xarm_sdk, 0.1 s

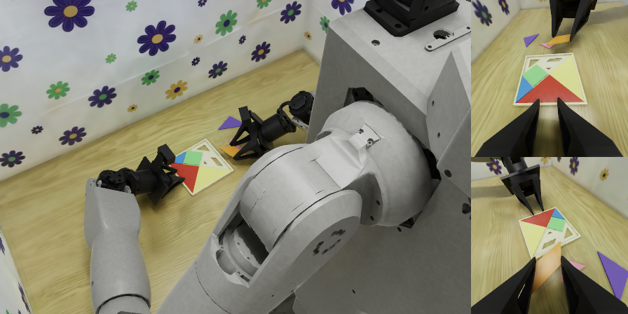R 437 29 41, 27 79 -56, 93 -36 -5, 42. L 460 191 17, 11 -82 -56, -99 -7 -8, 30. Camera -206 431 1068, 50 -31 -81, -53 -85 0
right.set_servo_cartesian([436.6, 28.9, 41.0, -175.0, -56.0, 65.0])
right.set_gripper_position(395)
left.set_servo_cartesian([460.4, 191.5, 17.4, -171.6, -55.3, -92.6])
left.set_gripper_position(284)

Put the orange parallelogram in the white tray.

right.set_servo_cartesian([449.1, 53.9, 38.6, -174.0, -54.6, 55.6])
right.set_gripper_position(335)
left.set_servo_cartesian([458.5, 192.5, 15.5, -172.5, -55.1, -91.7])
left.set_gripper_position(289)
